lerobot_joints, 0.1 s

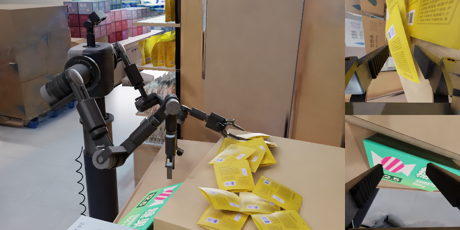R joints -57 63 88 -104 34 135 12, 459 -417 216, -1 0 -100, -1 -100 0, 74. L joints -119 -101 146 -62 45 48 8, 788 61 219, 92 -14 -36, -38 -10 -92, 48. Camera 615 -1772 988, -10 93 -34, 99 11 0
{"right_j1.pos": -56.7, "right_j2.pos": 63.2, "right_j3.pos": 88.3, "right_j4.pos": -104.2, "right_j5.pos": 33.5, "right_j6.pos": 135.3, "right_j7.pos": 11.9, "right_grip.pos": 99, "left_j1.pos": -118.9, "left_j2.pos": -100.6, "left_j3.pos": 145.6, "left_j4.pos": -62.2, "left_j5.pos": 45.2, "left_j6.pos": 47.5, "left_j7.pos": 8.0, "left_grip.pos": 64}

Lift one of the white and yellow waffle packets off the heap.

{"right_j1.pos": -56.7, "right_j2.pos": 63.2, "right_j3.pos": 88.3, "right_j4.pos": -104.2, "right_j5.pos": 33.5, "right_j6.pos": 135.3, "right_j7.pos": 11.9, "right_grip.pos": 99, "left_j1.pos": -120.6, "left_j2.pos": -101.0, "left_j3.pos": 146.0, "left_j4.pos": -57.5, "left_j5.pos": 48.5, "left_j6.pos": 45.1, "left_j7.pos": 4.0, "left_grip.pos": 63}
